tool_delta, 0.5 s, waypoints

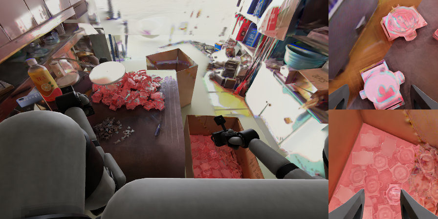R 284 683 448, -19 82 54, 94 0 33, 37. L -388 514 464, -37 77 52, 83 2 56, 68. Base. Camera 928, 1 72 69, 100 -1 0

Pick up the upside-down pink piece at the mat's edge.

R500500500500500500501 L498502515500500500501 B500500500
